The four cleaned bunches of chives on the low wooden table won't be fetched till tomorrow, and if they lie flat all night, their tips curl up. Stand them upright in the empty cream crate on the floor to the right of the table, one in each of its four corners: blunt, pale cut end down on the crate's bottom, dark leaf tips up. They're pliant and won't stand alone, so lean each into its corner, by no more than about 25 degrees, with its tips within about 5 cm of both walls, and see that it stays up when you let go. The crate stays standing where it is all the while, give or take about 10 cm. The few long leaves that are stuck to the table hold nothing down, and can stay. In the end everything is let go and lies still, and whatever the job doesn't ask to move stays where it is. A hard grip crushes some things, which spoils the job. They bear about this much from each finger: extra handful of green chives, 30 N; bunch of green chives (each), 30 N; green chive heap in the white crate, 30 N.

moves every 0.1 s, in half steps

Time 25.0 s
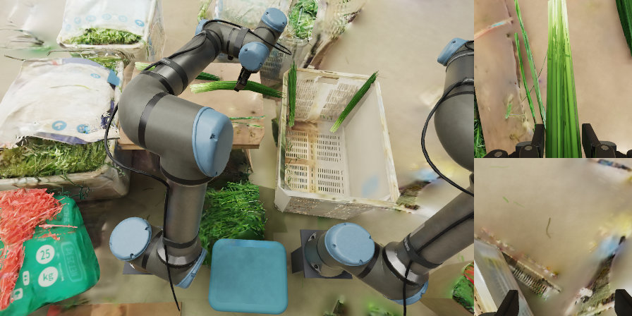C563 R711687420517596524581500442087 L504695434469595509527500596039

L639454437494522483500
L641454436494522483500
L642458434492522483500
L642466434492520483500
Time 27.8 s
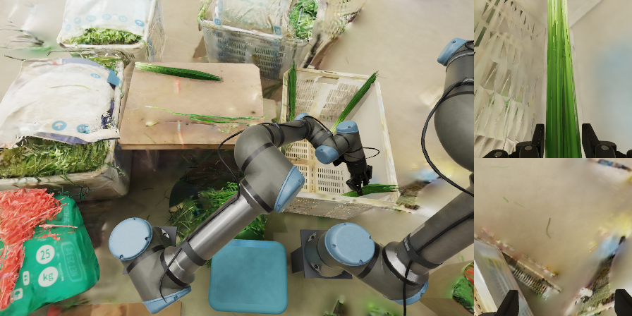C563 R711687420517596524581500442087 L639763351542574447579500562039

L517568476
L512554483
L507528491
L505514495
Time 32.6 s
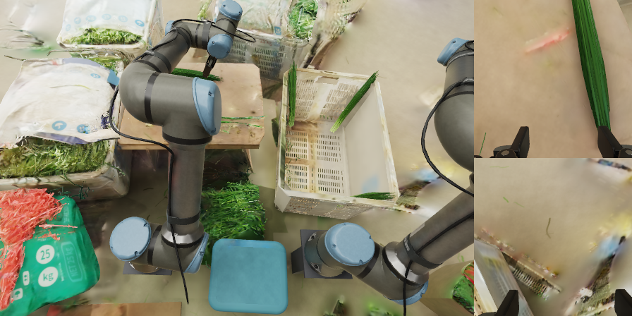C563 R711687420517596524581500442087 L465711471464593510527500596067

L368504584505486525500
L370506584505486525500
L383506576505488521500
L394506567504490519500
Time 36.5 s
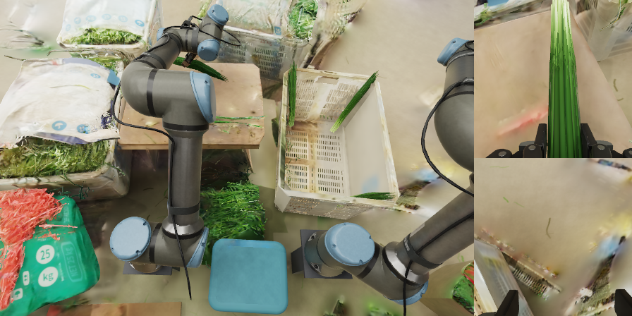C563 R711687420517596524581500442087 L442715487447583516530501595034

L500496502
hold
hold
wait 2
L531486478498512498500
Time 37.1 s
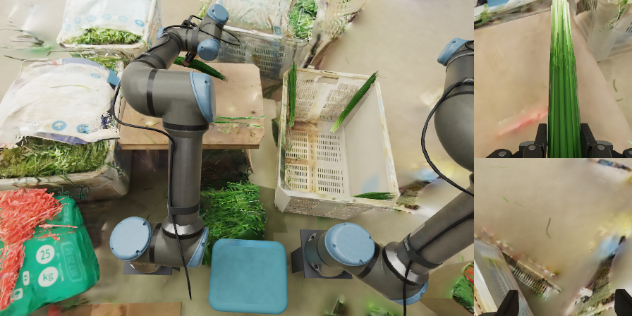C563 R711687420517596524581500442087 L442715487447583517531500595034

L560474455499524494500
L598460430497540492500
L611454422495544489500
L622452415493548489500
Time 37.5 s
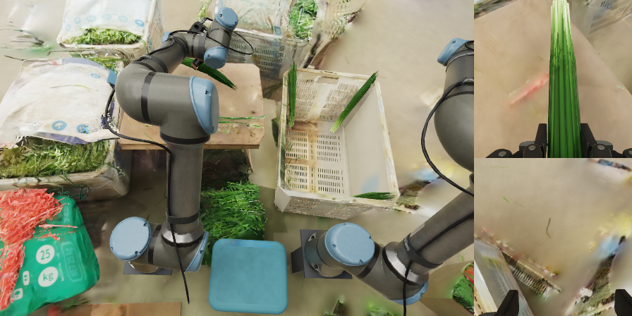C563 R711687420517596524581500442087 L456709477455586525549500587034

L620452415491548489500
L620454413491548489500
L620454413491548491500
L620456413491548491500
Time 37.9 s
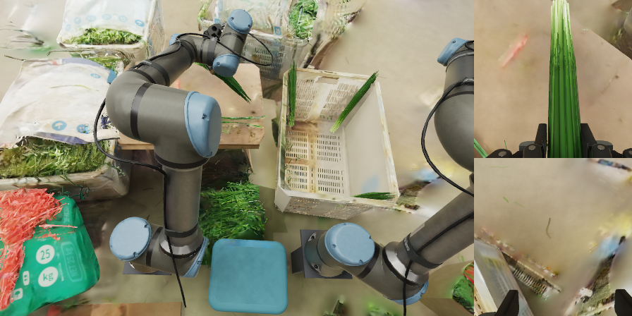C563 R711687420517596524581500442087 L481699459472590532575500566034

L620458413489548493500
L623462409487548492500
L623464409487548492500
L623470409487550494500
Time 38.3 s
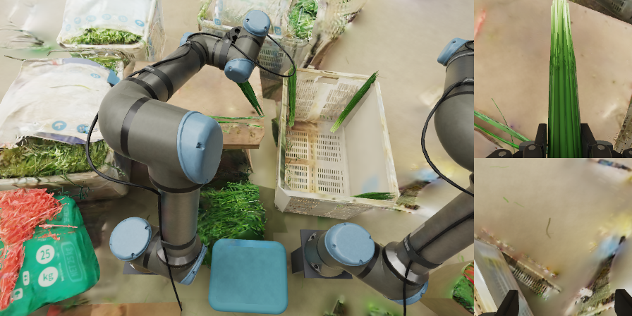C563 R711687420517596524581500442087 L503692443486594531592500539034

L621472409487550494500
L623478407486550496500
L623476407484548496500
L623486405482550500500
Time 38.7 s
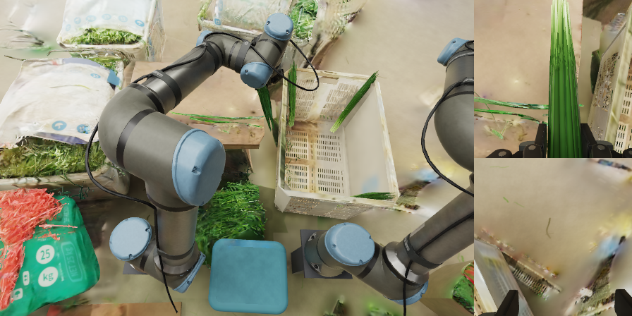C563 R711687420517596524581500442087 L526688426498597524600500509034

L622494403480550499500
L620512401478550501500
L618520400475550503500
L612538400471548506500
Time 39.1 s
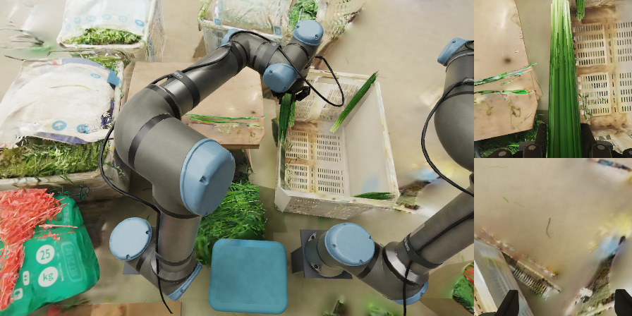C563 R711687420517596524581500442087 L545689410502599512598500481034

L606550401468548510500
L593572401466544514500
L587584404466544516500
L570602408463540519500
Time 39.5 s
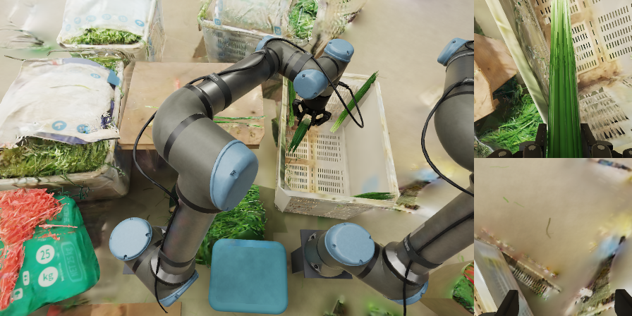C563 R711687420517596524581500442087 L565703390493599488587500450034

L562610411463538523500
L543622417464532526500
L534630422466530528500
L513636429468526528500
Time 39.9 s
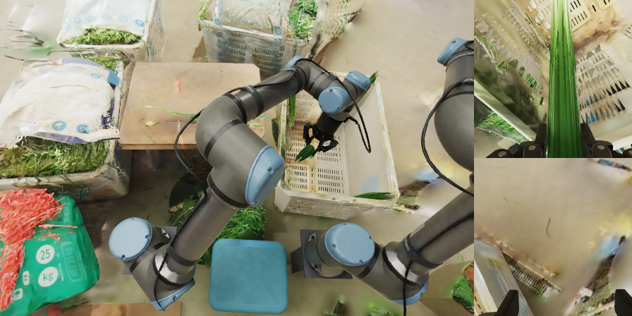C563 R711687420517596524581500442087 L573725375473591470575500434034

L503638432470524528500
L486640438472520527500
L479642441474520527500
L472632452479516523500
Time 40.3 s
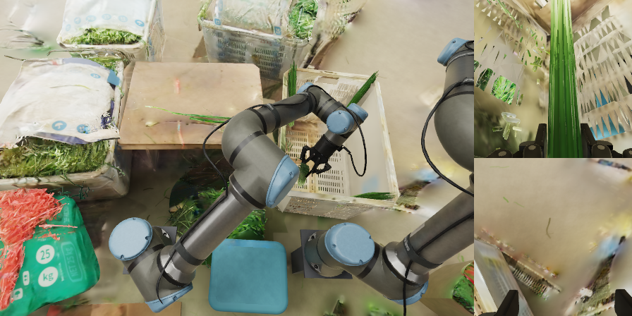C563 R711687420517596524581500442087 L570750364454579460565500424034

L469624456486512518500
L472602468491506511500
L475590473493504507500
L480566481495502505500
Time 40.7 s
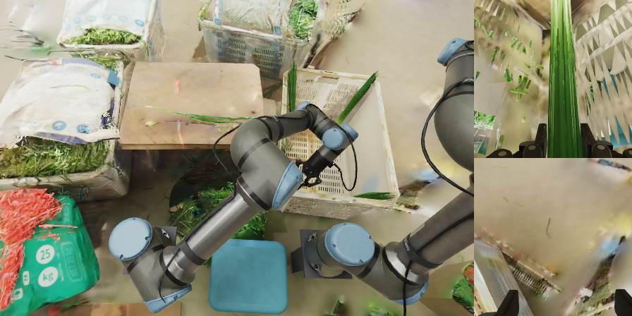C563 R711687420517596524581500442087 L566768358447573457562500422034

L484552484
L491526491
L495512495
L498502498
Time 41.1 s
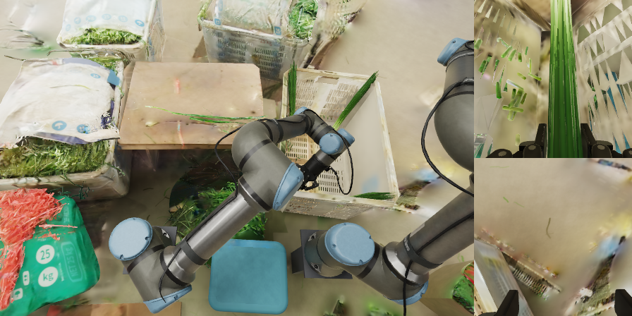C563 R711687420517596524581500442087 L564773357446572457562500422034

L498502498
L498502498
L498504498
hold
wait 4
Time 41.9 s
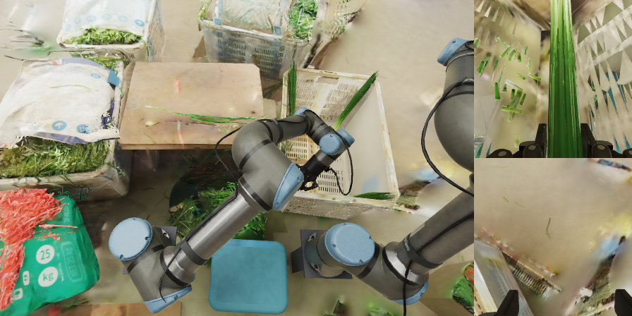C563 R711687420517596524581500442087 L564773357446572457562500422034

L500502500500500500515
L500504500500500500515
L517478512500500498515
L533452526
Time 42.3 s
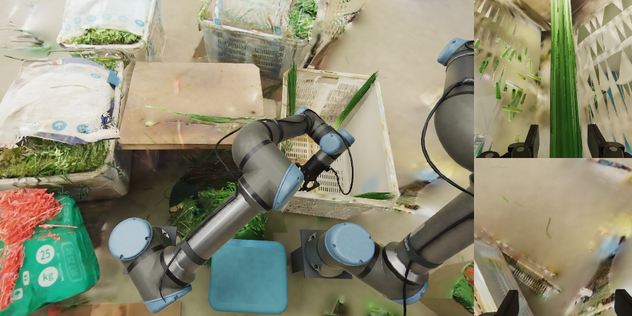C563 R711687420517596524581500442087 L566771358446572457562500421049

L551410541505500495500
L557390546507500491500
L551366541514500482500
L544356536521500475500
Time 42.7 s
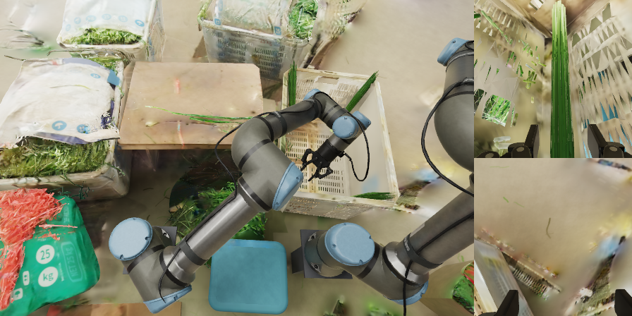C563 R711687420517596524581500442087 L575751365451578462562500421049

L533350526529500463539
L529354524534500456539
L526382519536500454539
L526410519534500456527
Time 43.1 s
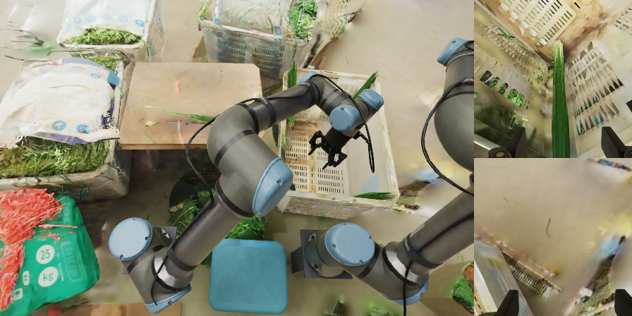C563 R711687420517596524581500442087 L580729369471593478562500421072

L522446515529500463515
L519458512524500469500
L509478507512500483500
L504488502505500493500
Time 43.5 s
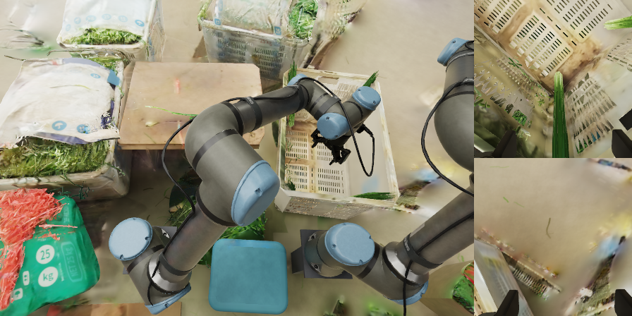C563 R711687420517596524581500442087 L583722372490599493562500421088

L502496500
hold
L502496500
L500496502
L500496502
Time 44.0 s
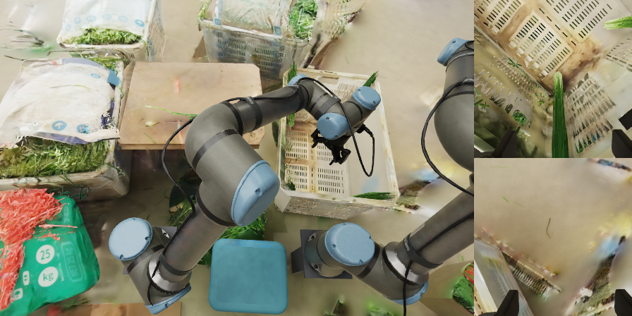C563 R711687420517596524581500442087 L583722371491599493561500421088

L500496502
hold
hold
hold
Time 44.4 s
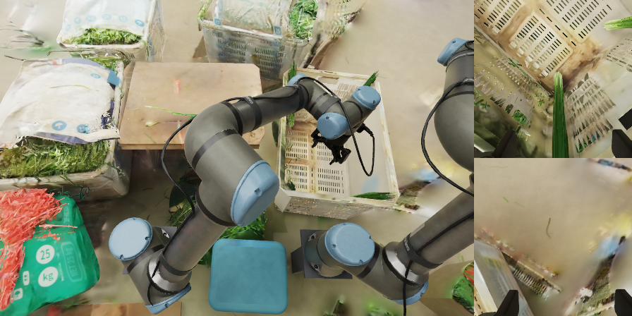C563 R711687420517596524581500442087 L583721372491599493562500421088

hold
hold
hold
hold
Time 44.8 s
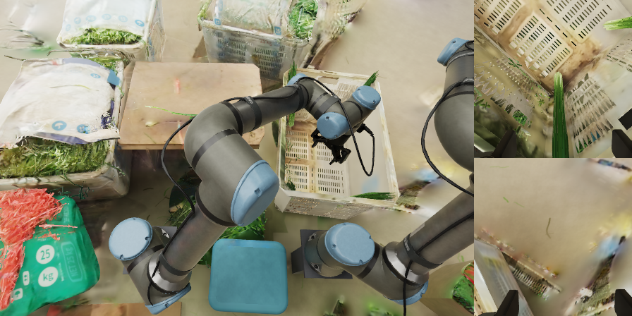C563 R711687420517596524581500442087 L583721372491599493562500421088

hold
hold
hold
hold
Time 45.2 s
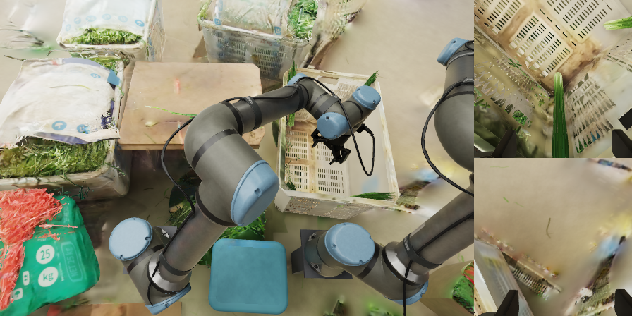C563 R711687420517596524581500442087 L583721372491599493562500421088

done
